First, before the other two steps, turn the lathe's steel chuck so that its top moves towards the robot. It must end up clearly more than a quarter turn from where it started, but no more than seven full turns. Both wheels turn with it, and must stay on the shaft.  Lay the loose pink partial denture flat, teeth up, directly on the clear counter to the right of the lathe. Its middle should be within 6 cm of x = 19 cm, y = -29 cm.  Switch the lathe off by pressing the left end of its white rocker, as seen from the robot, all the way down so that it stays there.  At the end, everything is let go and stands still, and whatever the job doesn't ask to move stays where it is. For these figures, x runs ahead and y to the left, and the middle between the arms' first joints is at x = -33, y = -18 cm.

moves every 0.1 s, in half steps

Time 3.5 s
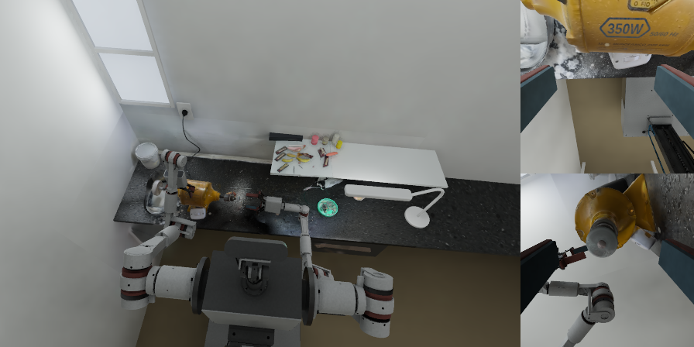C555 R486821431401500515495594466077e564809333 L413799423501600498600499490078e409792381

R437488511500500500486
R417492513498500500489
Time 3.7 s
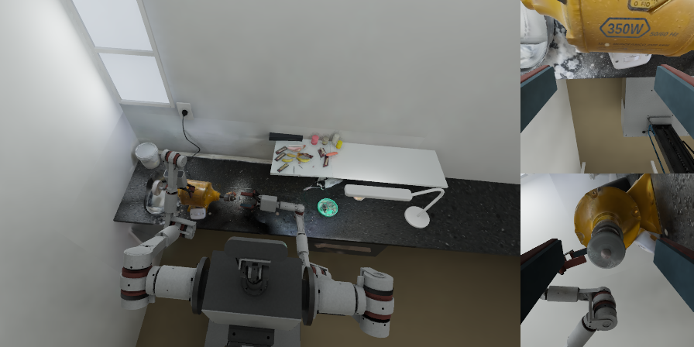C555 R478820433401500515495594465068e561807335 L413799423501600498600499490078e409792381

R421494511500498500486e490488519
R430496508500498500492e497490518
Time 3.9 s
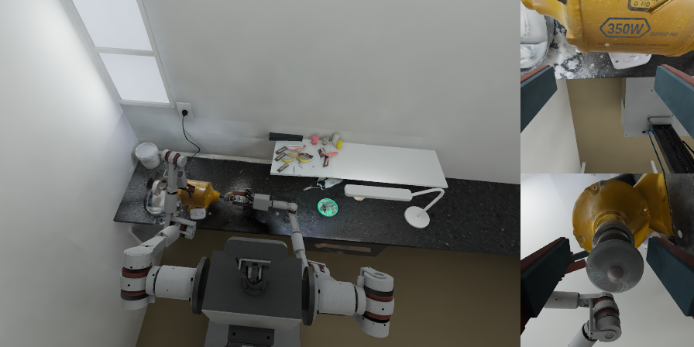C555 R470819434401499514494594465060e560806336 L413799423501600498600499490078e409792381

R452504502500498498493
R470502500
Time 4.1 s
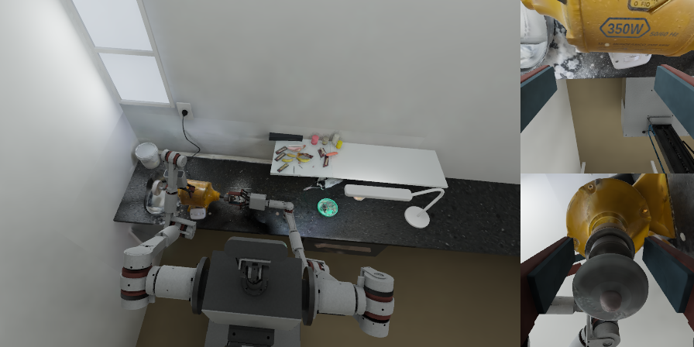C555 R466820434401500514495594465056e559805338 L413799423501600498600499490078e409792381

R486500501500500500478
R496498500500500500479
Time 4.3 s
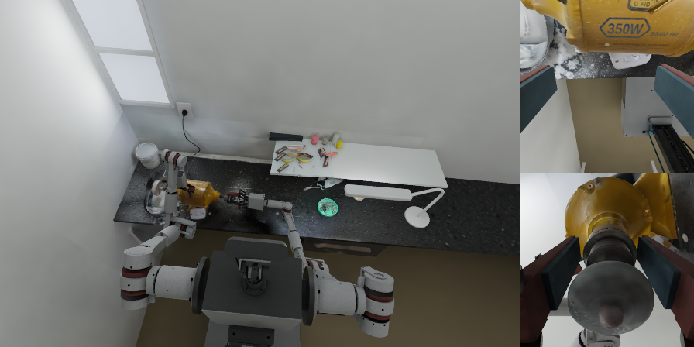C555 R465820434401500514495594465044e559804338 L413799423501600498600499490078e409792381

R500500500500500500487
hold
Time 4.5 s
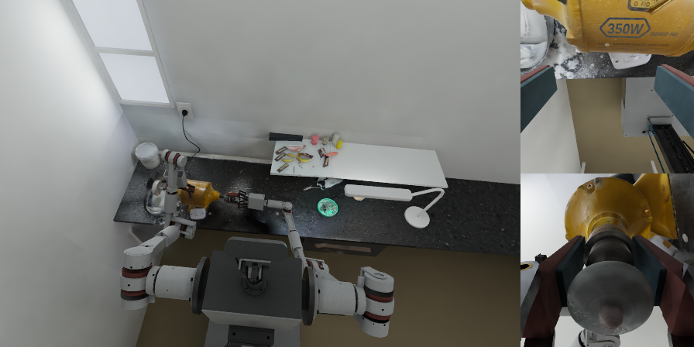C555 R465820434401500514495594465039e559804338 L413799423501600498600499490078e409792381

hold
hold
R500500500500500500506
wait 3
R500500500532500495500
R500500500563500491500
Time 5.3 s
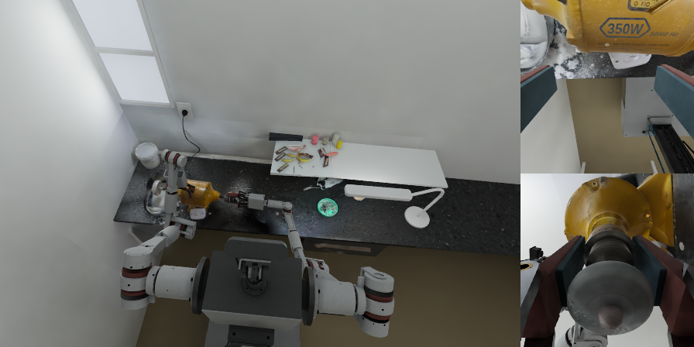C555 R465820435401500514498598483039e559805338 L413799423501600498600499490078e409792381

R500502500585500487500
R500500498601500486500
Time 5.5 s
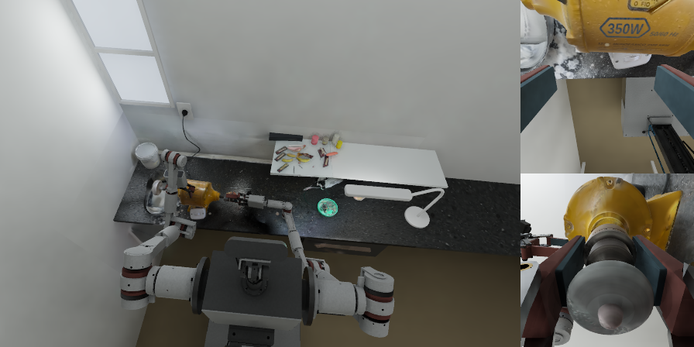C555 R465820435401500514503598519039e560805338 L413799423501600498600499490078e409792381

R500500500601500486500
R500502500601500484500e524510504
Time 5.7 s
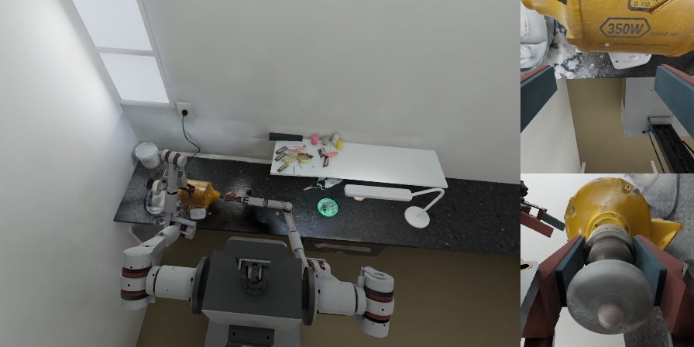C555 R465820435401500515508582556039e561806338 L413799423501600498600499490078e409792381

R500500500603500483500e527510506
R500506496603498481500
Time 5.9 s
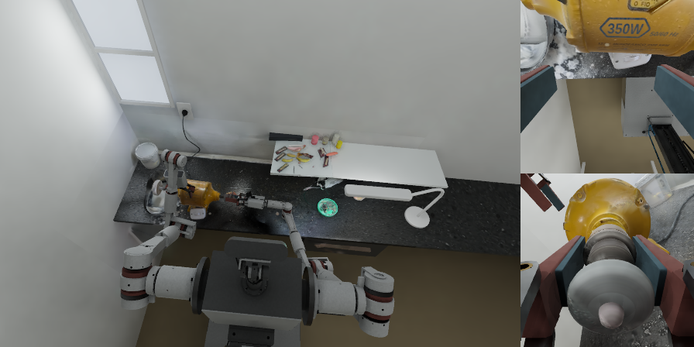C555 R465820435401500515513552584039e564807338 L413799423501600498600499490078e409792381

R500502500603498483500
R500500500603498485500
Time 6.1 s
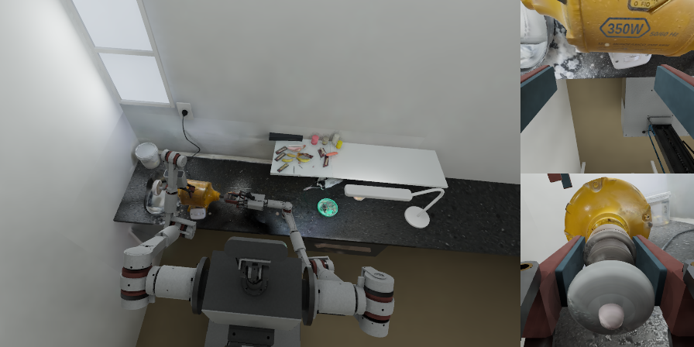C555 R465820435401501514514513598039e565807339 L413799423501600498600499490078e409792381

R500500500599500486500
R500502500597500484500
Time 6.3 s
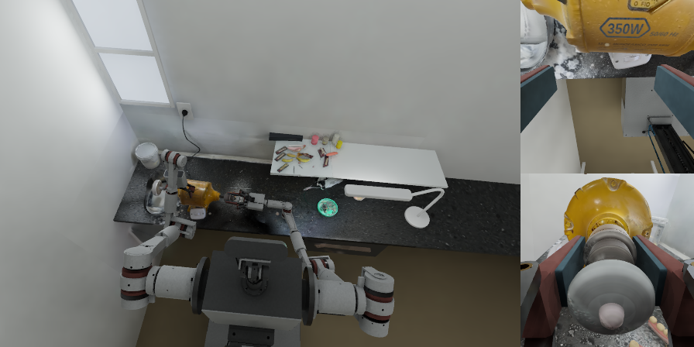C555 R465819435401501514514473595039e565807339 L413799423501600498600499490078e409792381

R500502500583500487500
R500500500567500490500
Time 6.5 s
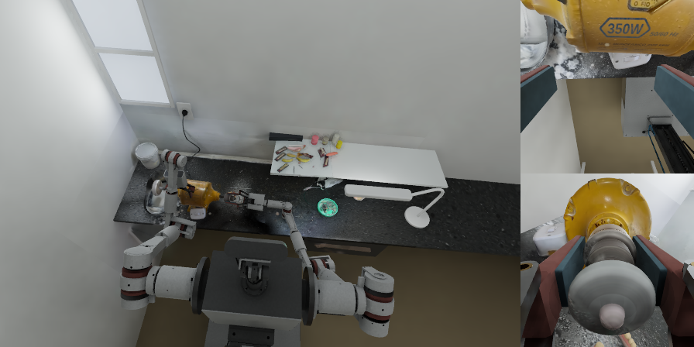C555 R465819435401501515512445583039e566807339 L413799423501600498600499490078e409792381

R500500500546500492500e518506503
R500502500530500496500e520506504
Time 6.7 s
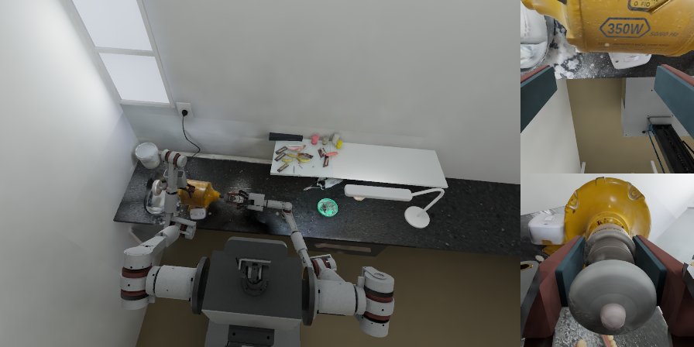C555 R465819435401501515511433574039e567808339 L413799423501600498600499490078e409792381

R502502500516500497518
R502500500502500500518
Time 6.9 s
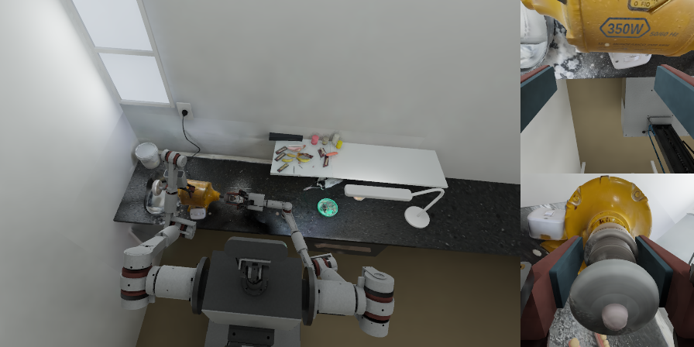C555 R464819435401501515510430571043e568808340 L413799423501600498600499490078e409792381

R500500500500500500513
hold
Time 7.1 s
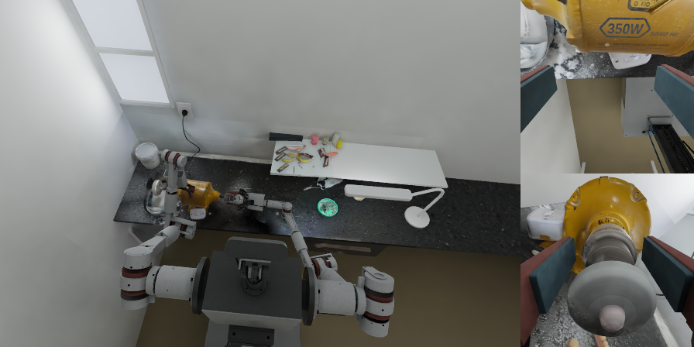C555 R464819435401501515510430571056e568808340 L413799423501600498600499490078e409792381

hold
hold
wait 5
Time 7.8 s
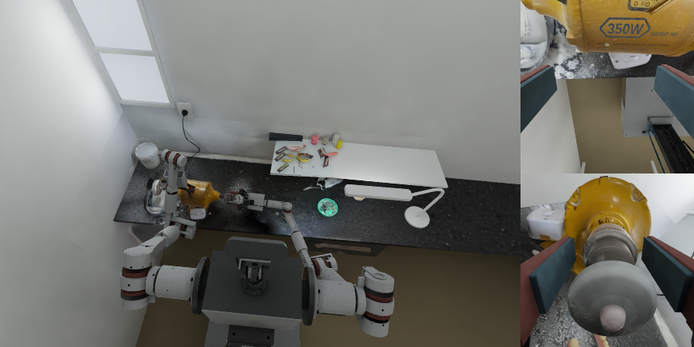C555 R464819435401501515510430571056e568808340 L413799423501600498600499490078e409792381

R526500496500500500513 L521494510498496500500
R553498492500500500513 L542490523496490500500
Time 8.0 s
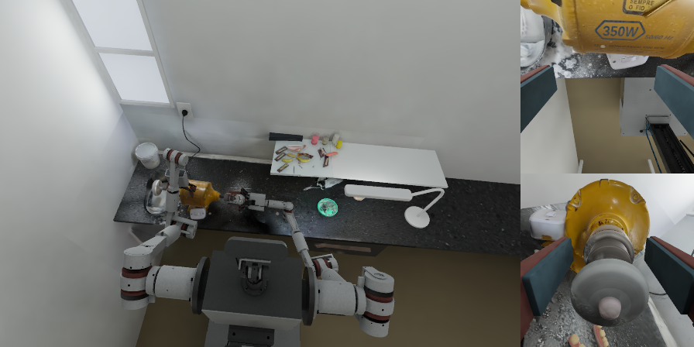C555 R468819435401501515510430570063e570809338 L416798425500600496600499493078e411791382

R589498485500500500517 L572482540496486498490
R613498479500500500510 L593476553494482497490
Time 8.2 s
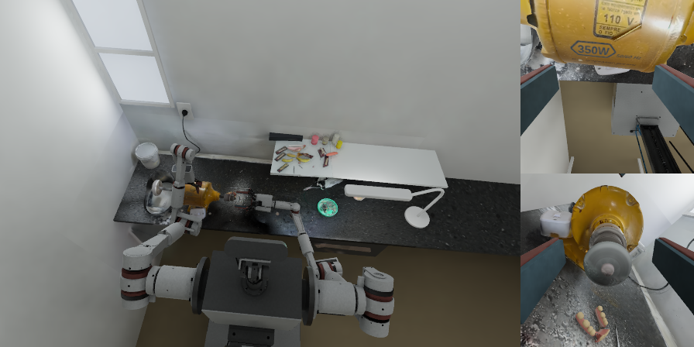C555 R478818433401501514510430570072e576812335 L424797430502600494600498500072e418787385

R617498464500502500507 L599480556492480497486
R612496451 L599486556492478499492
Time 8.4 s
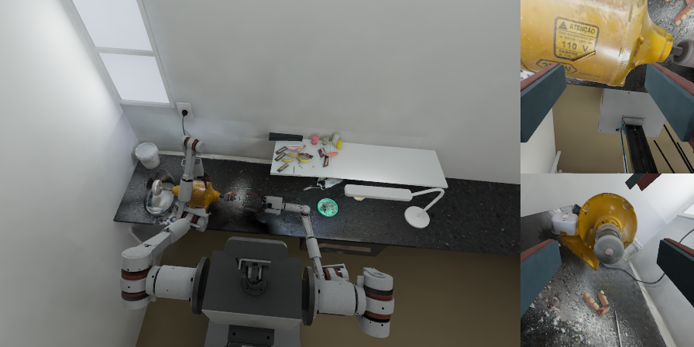C555 R490817428401500515510430570076e583816330 L435795436503600491600498509064e426781388

R610496443 L599496558490470497490
R610492443 L597508558486464497494
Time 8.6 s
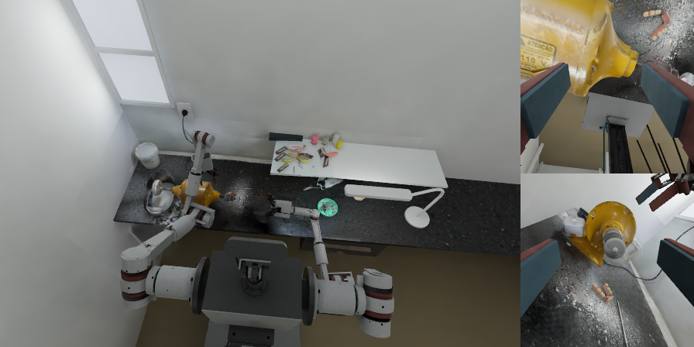C555 R502816422401500515511430570076e589819323 L446795443505599488598498522058e432775391

R609494441 L593526555486464497493e534448521
R609494441 L589536553486462495500e520452520
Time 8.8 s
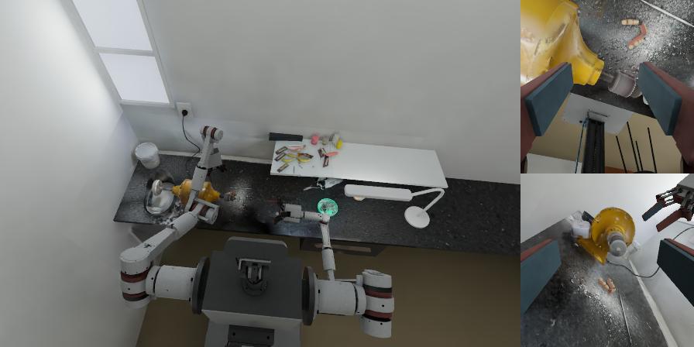C555 R514815416401500515511430570076e596822316 L456799449509598484593498537054e436770393

R608494443 L570562544488468497500
R610494443 L561580535492476499500
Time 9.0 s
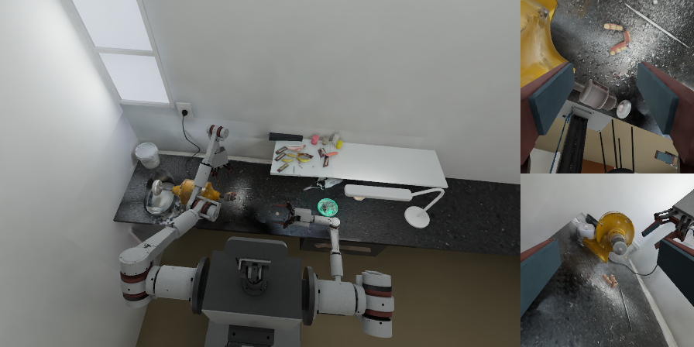C555 R525814409401500515511430570076e602823310 L463806454512598482588498547053e438767393

R610494443 L546598522492484499500
R608494441 L536604517496490498500e484514499
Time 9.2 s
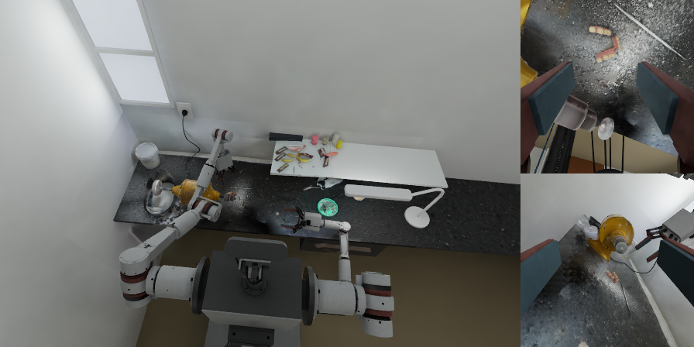C555 R537813403401500515511430570076e609823305 L468816457514597480585498552053e439767393

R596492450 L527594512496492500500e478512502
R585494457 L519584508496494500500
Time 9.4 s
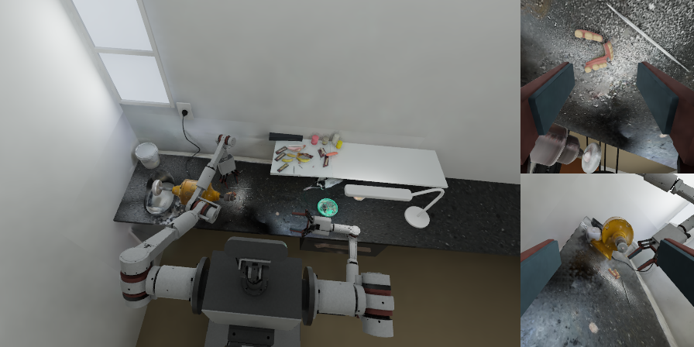C555 R547812398401500515511430570076e614823300 L471827458515597479584499554053e437769393

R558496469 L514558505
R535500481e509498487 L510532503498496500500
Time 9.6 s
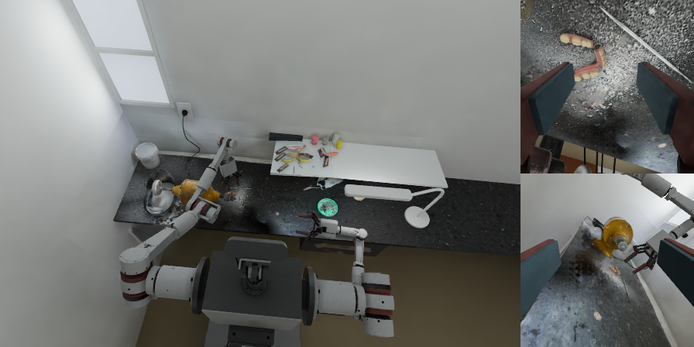C555 R552811395401500516511430570076e617822298 L472831459515597479583499555053e437769393

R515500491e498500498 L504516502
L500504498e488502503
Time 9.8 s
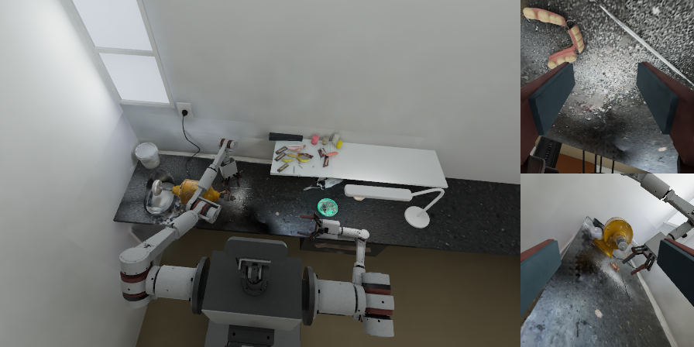C555 R554811394401501516511430570076e617822297 L473834458515596478583500556053e437768393

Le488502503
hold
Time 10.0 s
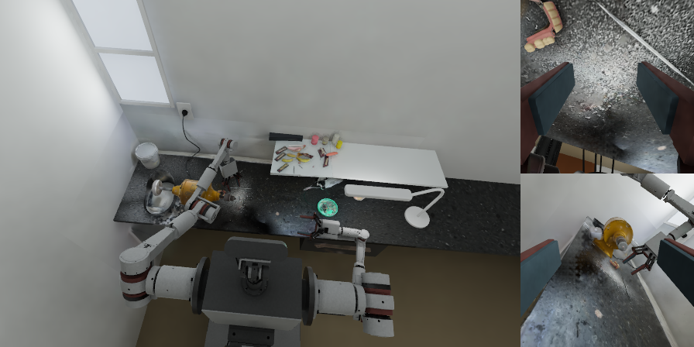C555 R554811394401500516511430570076e617822297 L473833458515596478583500556053e436768394

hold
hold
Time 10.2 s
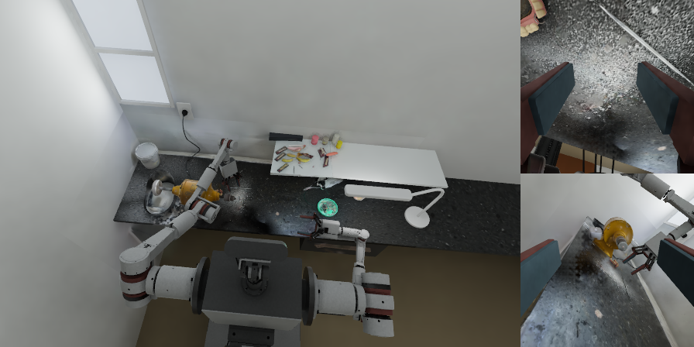C555 R554811394401500516511430570076e617822297 L473833459515596478583500556053e436768394

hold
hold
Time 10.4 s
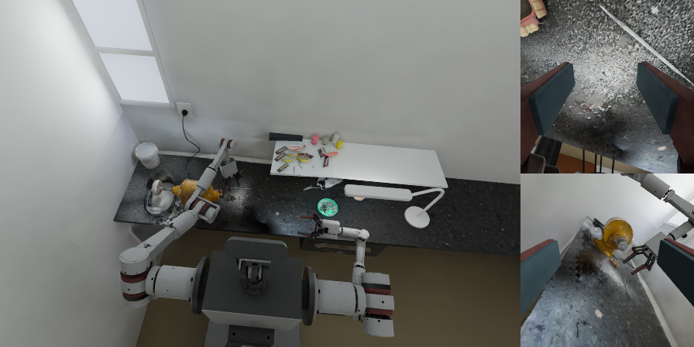C555 R554811394401500516511430570076e617822297 L473833459515596478583500556053e436768394

L486502499502532500500
L472504496504562500500
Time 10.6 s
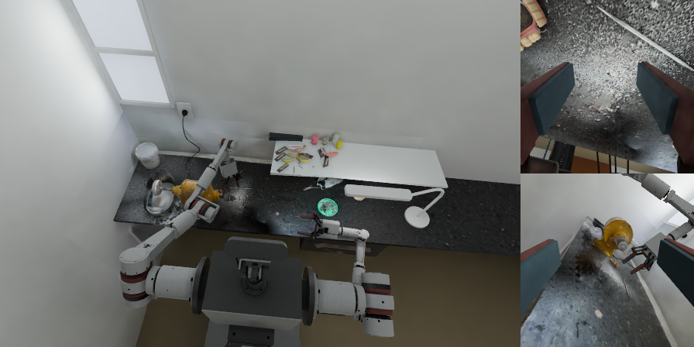C555 R554811394401500516511430570076e617822297 L471834458512597477591499541053e435767395

L458502497504578502504
L452502496502590502500
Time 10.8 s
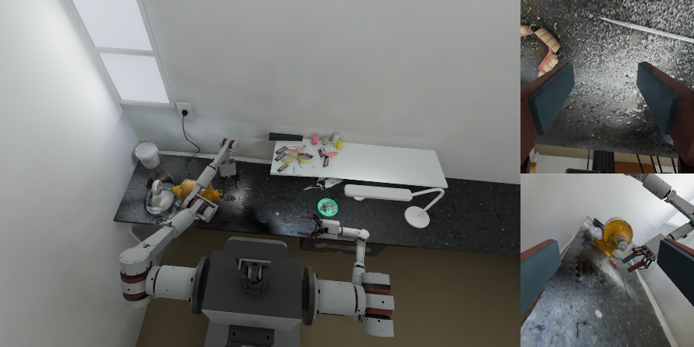C555 R554811394401500516511430570076e617822297 L466834458504597476600498509054e433766396

L448504496498594504511
L444506497495594506509
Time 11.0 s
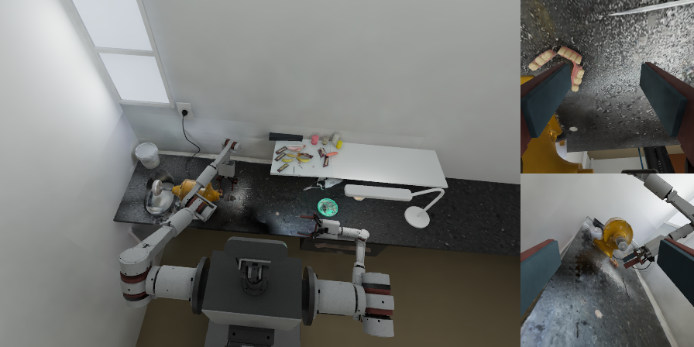C555 R554811394401500516511430570076e617822297 L461835457493597476596499472060e432764397

L442504497489588509515e487470517
L441504495483582511511e493468515
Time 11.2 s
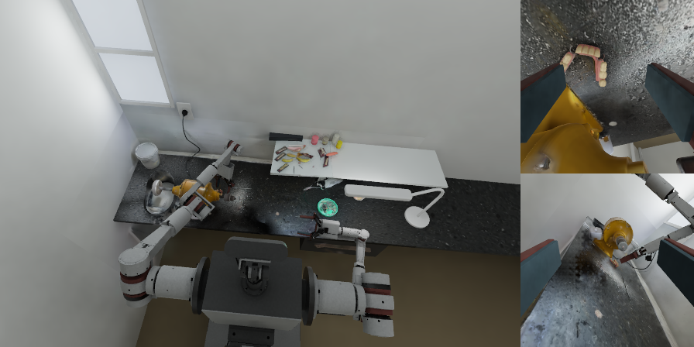C555 R554811394401500516511430570076e617822297 L454836456481595474581500441069e431761399

L454500500489556509510
L474500500495534506505
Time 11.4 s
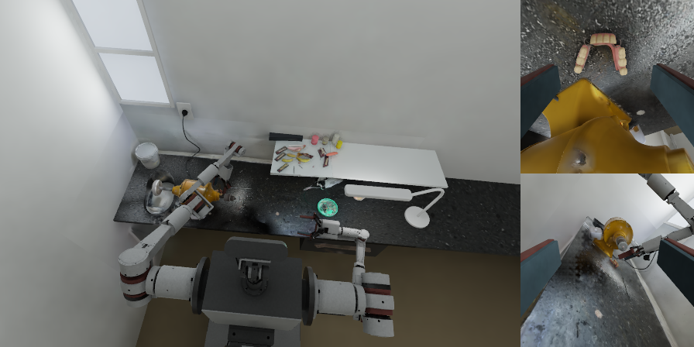C555 R554811394401500516511430570076e617822297 L450835457474593475569500428074e431760399

L488502499496516504500
hold
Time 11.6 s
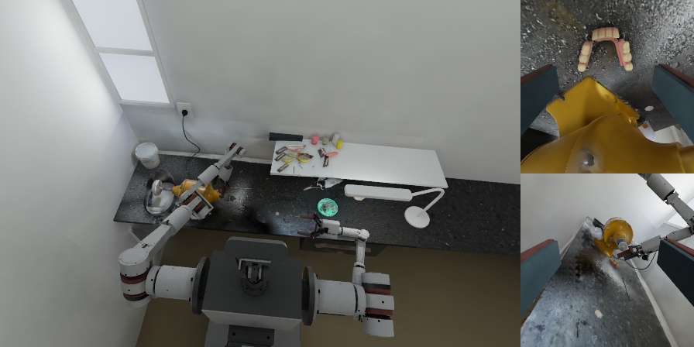C555 R554811394401500516511430570076e617822297 L449836456472593475566500425075e431760399

hold
hold
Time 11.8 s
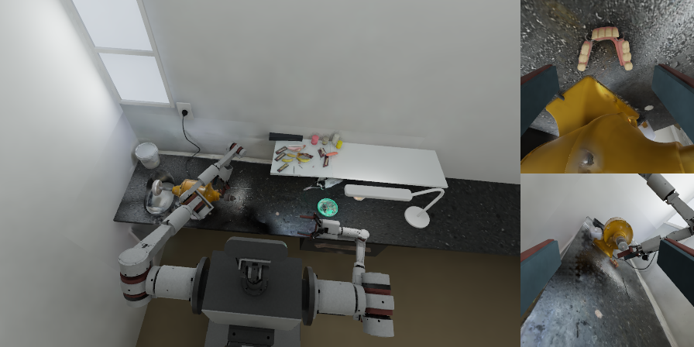C555 R554811394401500516511430570076e617822297 L449836456472593475566500425075e431760399

hold
L491514493
L483526487
